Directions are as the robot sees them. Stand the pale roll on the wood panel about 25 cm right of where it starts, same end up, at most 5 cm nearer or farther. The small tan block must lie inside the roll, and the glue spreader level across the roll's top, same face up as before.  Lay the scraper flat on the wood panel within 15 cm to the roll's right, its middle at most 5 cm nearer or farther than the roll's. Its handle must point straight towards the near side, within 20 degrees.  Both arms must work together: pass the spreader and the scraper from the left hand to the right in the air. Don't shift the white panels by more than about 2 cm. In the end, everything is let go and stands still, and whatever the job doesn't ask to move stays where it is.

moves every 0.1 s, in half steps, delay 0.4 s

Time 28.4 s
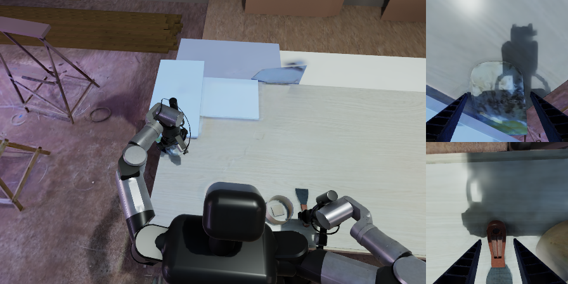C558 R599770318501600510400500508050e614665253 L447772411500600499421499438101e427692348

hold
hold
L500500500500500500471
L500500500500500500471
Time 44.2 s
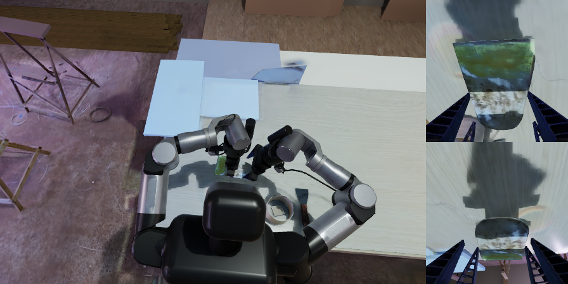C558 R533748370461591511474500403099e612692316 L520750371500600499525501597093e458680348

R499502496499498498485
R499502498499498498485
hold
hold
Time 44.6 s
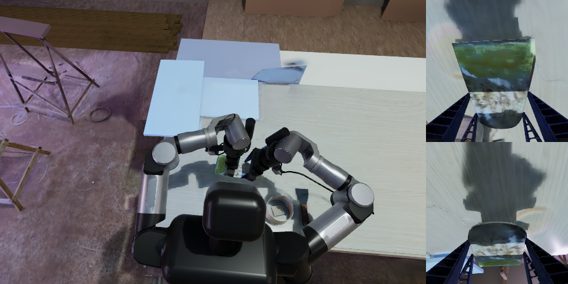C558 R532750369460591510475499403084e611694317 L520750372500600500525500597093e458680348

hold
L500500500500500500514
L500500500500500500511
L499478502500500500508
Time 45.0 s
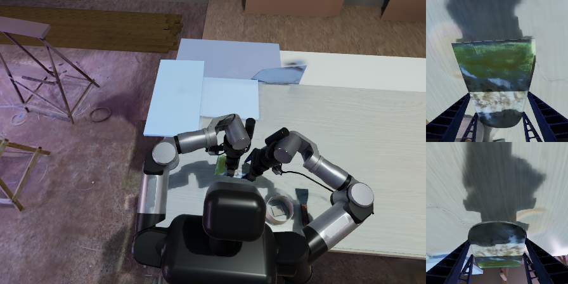C558 R532750369461592509475499403084e611694317 L520750371500600499525501597093e458680348

L495456505
R518500483 L458450513
R539500465 L418456519
R567502439 L396474521
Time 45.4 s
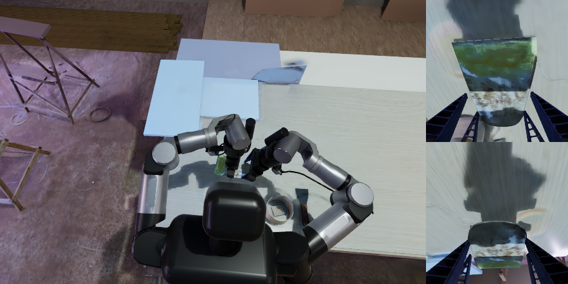C558 R532751369461592509476500403084e611694316 L520749371500600499525501597102e457680348

R583502421 L393490517
R593504414 L413496514
R595506411 L438498510
R596506409 L470500506
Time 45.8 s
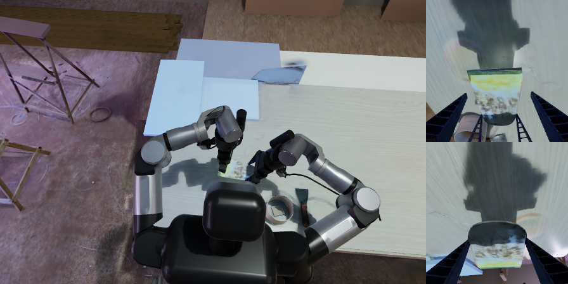C558 R538750364461591509475499403084e615691310 L509740373500600500525500597102e449676347

R598506408 L488502503
R598508408
R598508408e446416411
R575520429e461448444
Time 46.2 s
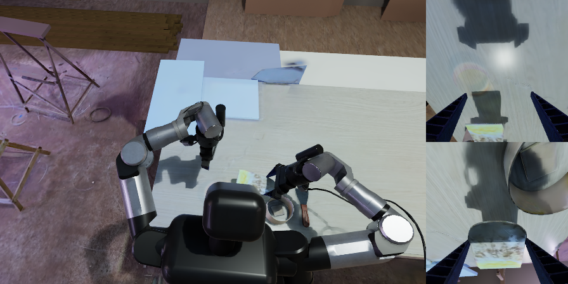C558 R558750347460591510476500403084e622679285 L493738376500600499525501597102e435675346

R555532451 Le498488494
R529530476 Le498486494
R513526493 L497498505
R502514499500502500520
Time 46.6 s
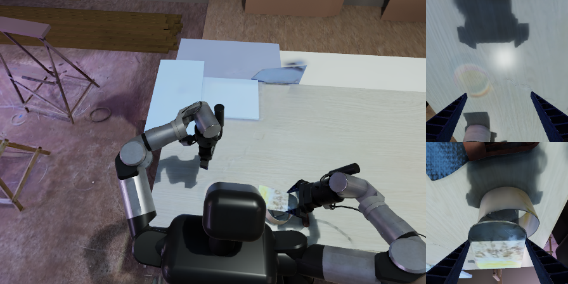C558 R577751330460591510477500403084e615662264 L493738376500600499525501597102e435675345

R499504498500502500520
R499502498500500500515
R499502496
R497502497
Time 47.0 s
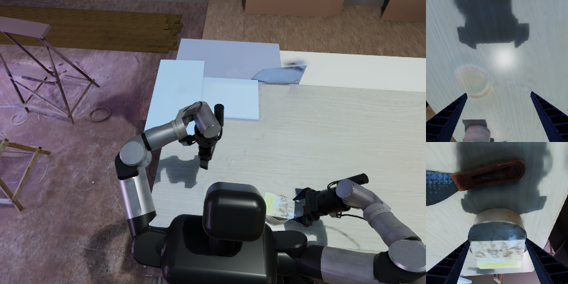C558 R582756325461591510476500403086e614660262 L493739376500600499525501597102e435674345

R497500497
R497500497
R497500497
hold
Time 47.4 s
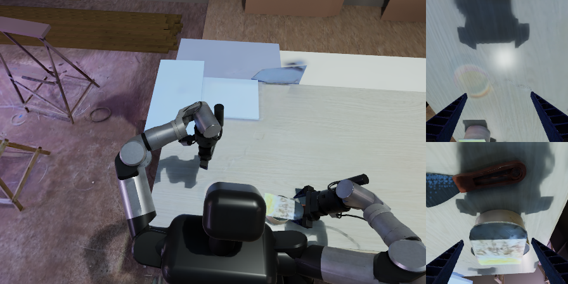C558 R583757326461592510475500403103e614660262 L492739376500600499525501597102e435673345

hold
R508482498
R515462496
R533436502
R544420501
R540430504
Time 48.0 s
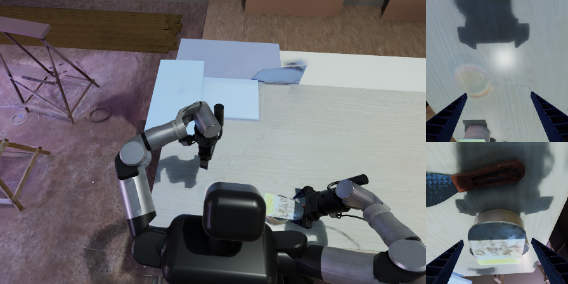C558 R582756325460591509476499403103e613660261 L492739376500600499525501597102e435673345

R531446507
R518470508
R512488507
R508496506
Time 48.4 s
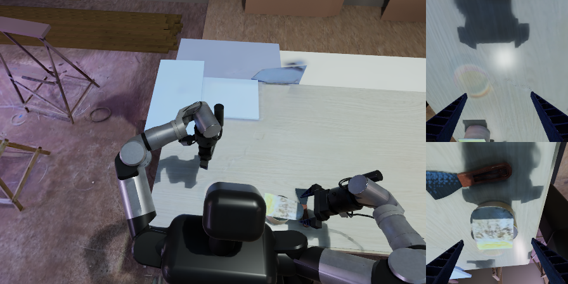C558 R587744322460591508476498403103e610657257 L492739376500600499525501597102e435673345

R508496506
R506496507
R506496507
R505498505
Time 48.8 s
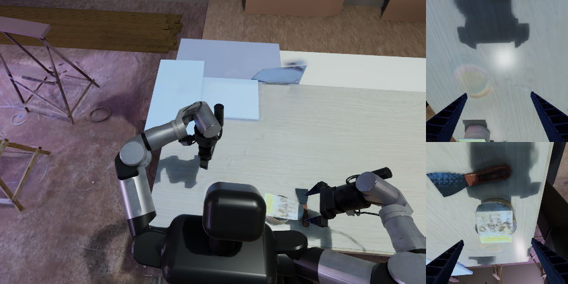C558 R589739322460591508476499403103e609656255 L492739376500600499525501597102e435673345

hold
hold
hold
hold
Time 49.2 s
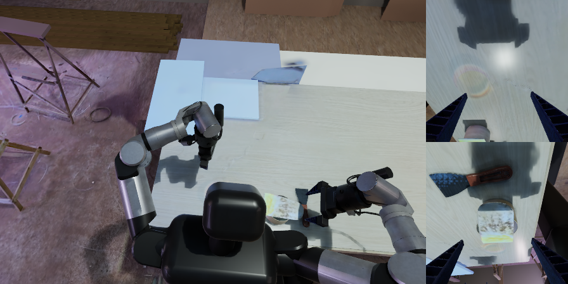C558 R590739323461591509475499403103e609656255 L492739376500600499525501597102e435673345

hold
hold
hold
hold
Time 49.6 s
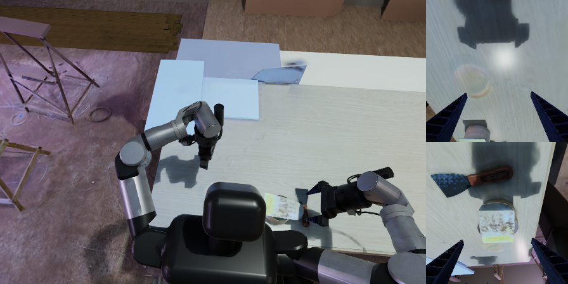C558 R590739323461591510475499403103e609656255 L493739376500600499525501597102e435673345

hold
hold
hold
hold
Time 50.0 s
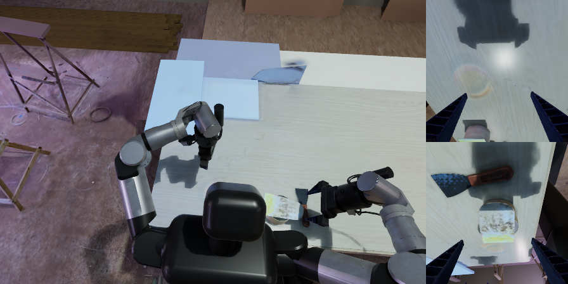C558 R590739323461591510475500403103e609656255 L493739376500600499525501597102e435673345

hold
hold
hold
hold
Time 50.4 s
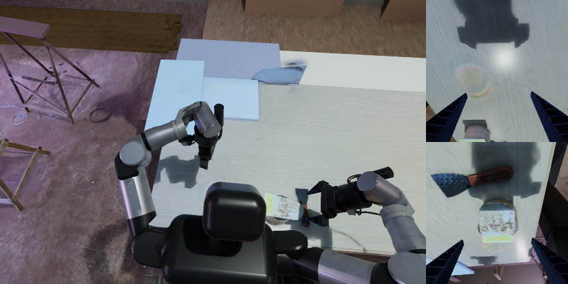C558 R590739323461591510475500403103e609656255 L493739376500600499525501597102e435673345

done
